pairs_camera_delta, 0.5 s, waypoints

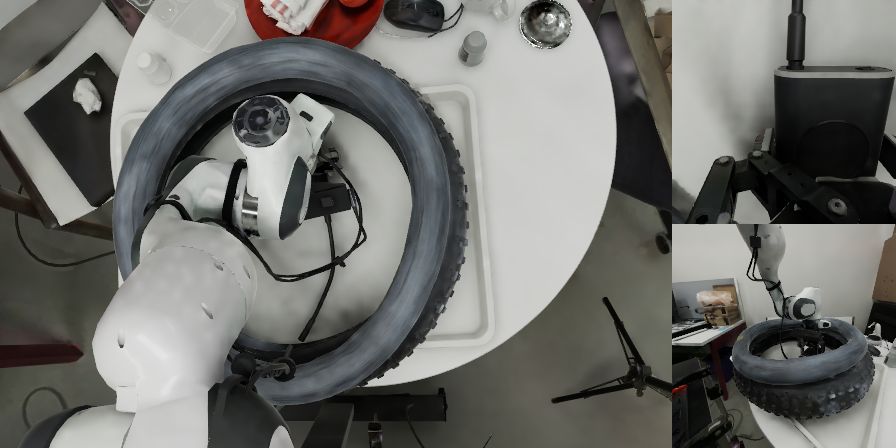R -54 -85 1048, 11 12 99, -97 22 8, 80. Camera 1045, -9 -9 -99

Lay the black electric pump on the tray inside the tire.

position x=-3 y=-3 z=+6 rotation rx=+1.0 ry=-1.0 rz=+0.5 grip=-40
